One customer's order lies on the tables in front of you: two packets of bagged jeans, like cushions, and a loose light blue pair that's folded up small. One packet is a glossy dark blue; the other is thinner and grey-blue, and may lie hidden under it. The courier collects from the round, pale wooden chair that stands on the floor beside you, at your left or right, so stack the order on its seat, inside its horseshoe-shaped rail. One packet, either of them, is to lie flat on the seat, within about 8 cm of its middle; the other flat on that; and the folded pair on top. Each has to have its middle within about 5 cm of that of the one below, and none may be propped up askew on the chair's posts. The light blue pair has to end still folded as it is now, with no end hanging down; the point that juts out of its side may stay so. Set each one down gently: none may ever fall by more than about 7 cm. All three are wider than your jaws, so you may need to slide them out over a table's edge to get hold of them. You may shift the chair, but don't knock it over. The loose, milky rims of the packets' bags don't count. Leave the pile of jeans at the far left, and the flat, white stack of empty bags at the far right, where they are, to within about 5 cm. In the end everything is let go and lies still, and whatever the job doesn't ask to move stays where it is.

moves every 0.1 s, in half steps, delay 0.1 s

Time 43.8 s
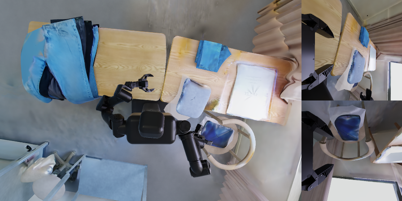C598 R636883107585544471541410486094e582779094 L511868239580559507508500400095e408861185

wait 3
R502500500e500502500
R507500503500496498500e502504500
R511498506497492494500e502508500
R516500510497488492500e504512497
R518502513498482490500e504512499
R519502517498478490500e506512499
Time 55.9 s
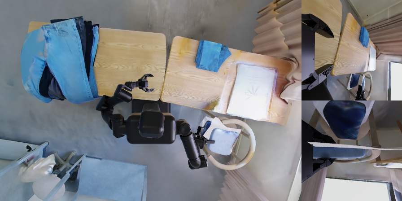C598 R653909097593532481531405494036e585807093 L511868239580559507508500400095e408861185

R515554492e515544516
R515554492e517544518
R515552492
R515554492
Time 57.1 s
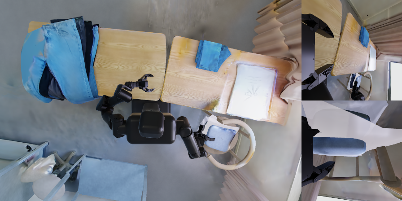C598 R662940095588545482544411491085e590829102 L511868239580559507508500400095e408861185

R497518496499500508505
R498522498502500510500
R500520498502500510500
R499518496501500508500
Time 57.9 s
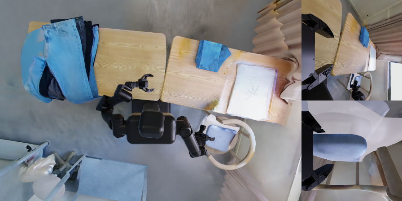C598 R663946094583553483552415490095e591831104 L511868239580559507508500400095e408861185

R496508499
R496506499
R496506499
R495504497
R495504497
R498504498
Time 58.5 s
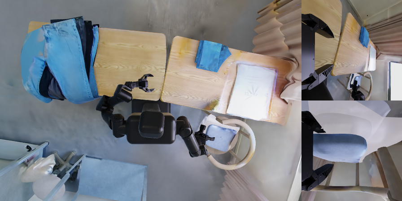C598 R663947094583554483553416490094e591831104 L511868239580559507508500400095e408861185

hold
hold
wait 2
R479500507
R460500514
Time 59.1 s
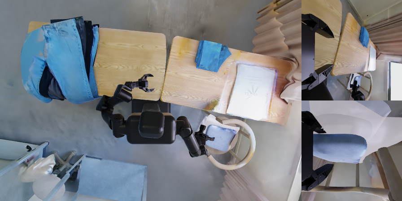C598 R662948094582554483553416490094e591831105 L511868239580559507508500400095e408861185

R448502516
R448500516
R452492516
R454486515
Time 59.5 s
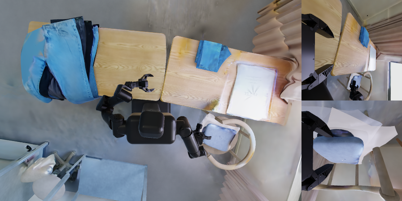C598 R653947097583554483553416490094e589829102 L511868239580559507508500400095e408861185

R461450512
R469416509
R479400509500500500460
R480400515502502498460
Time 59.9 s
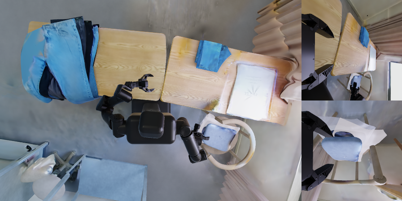C598 R645935099582554482553416490092e589818098 L511868239580559507508500400095e408861185

R480398517501504496460
R482398517499506494460
R483400519499508494460
R483400521499508492460
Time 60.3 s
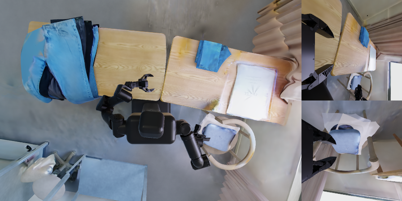C598 R641914102583551478550414488041e589801094 L511868239580559507508500400095e408861185

R483398521499506492466
R481400521499506494480
R483398519499506492494
R483398519499506492500
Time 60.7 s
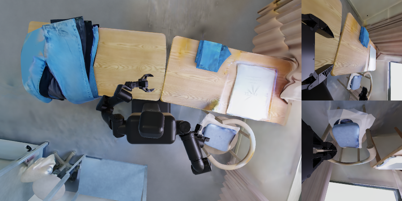C598 R637893106584546473544411487000e586786094 L511868239580559507508500400095e408861185

R490440512
R499482506
hold
hold
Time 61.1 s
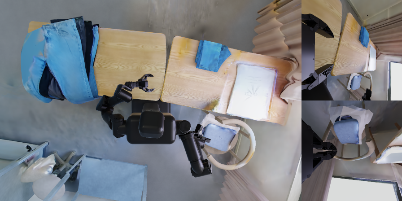C598 R635884107585544471542410486000e584778095 L511868239580559507508500400095e408861185

R509500507e504500501
R530502524504492499500e515500506
R560504549508480497500e532500513
R586504571508470497500e548502521
R607506603510460496500e559504529
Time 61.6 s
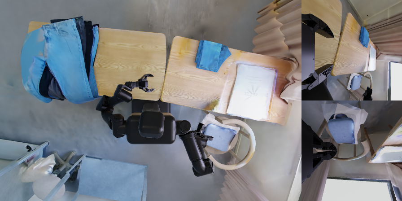C598 R644885115587545481543411487000e589778097 L511868239580559507508500400095e408861185

R618504635512452496500e571508537
R618502670512446498500e578510548
R607500706512438500500e582512558
R588496739512430502500e584516568
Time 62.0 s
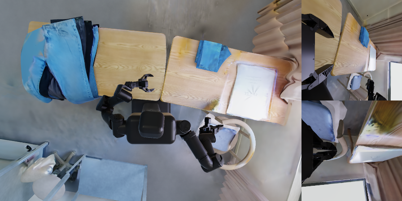C598 R667887146587545518546411496000e603780106 L511868239580559507508500400095e408861185

R559492760509426503500e581518578
R525488773505424503500e578522587
R489486779503422504500e571526594
R456482772500422502500e565530601
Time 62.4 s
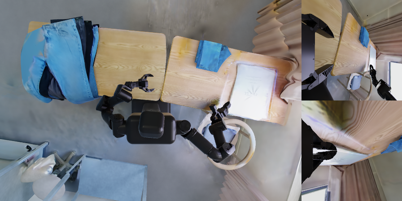C598 R675886202561547564547413519000e620784122 L511868239580559507508500400095e408861185

R429480754496424499500e555532605
R407478733493426495500e543534605
R395478707493432493500e532534602
R393478679491438491500e524534600
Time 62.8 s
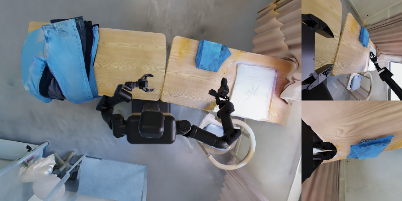C598 R660884248523550583531415543000e630790141 L511868239580559507508500400095e408861185

R394480650490446487500e515532593
R404480626492454487500e507530584
R413484603492460487500e502526575
R432482582496468486500e498522563
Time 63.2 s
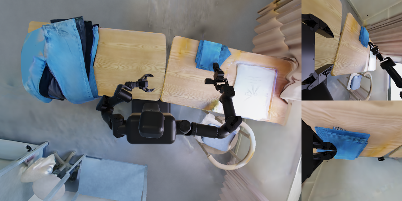C598 R634881282490558581500419558000e634798162 L511868239580559507508500400095e408861185

R445486561496476490500e496518549
R462492542497484492500e495514535
R480494525499492496500e497508521
R493496509e499502506
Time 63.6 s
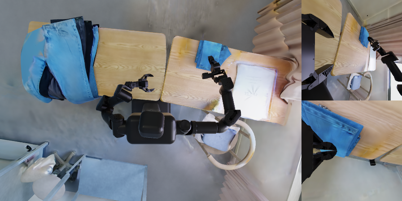C598 R623880294481561577486421560000e633801172 L511868239580559507508500400095e408861185

R500496502
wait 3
R499520494495504497500
R496542485491510497500
R491548483494506499500
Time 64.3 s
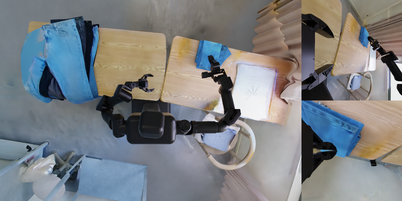C598 R624881294484563576486422561000e633802173 L511868239580559507508500400095e408861185

R490542489
R497534496
R502534498
R498530474
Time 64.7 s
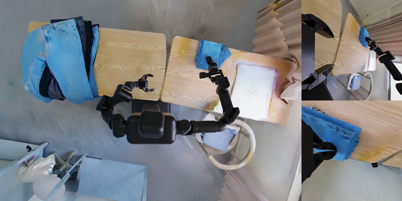C598 R622887294484563577487422561000e633803174 L511868239580559507508500400095e408861185

R494528448494502499500
R487528431492500499500
R482528426492498501500
R482528424490500502500
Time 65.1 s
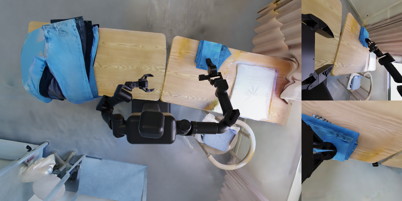C598 R622887289486561578487421560000e634801170 L511868239580559507508500400095e408861185

R482530422490500500500
R481530420492498499500
R481530420490498502500
R480530414490500502500
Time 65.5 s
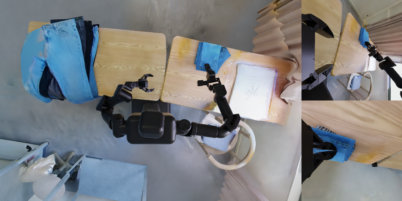C598 R619886277486561578486421560000e634796161 L511868239580559507508500400095e408861185

R477528408492500501500
R475526405490500502500
R483528432490500502500
R484526440490498504500
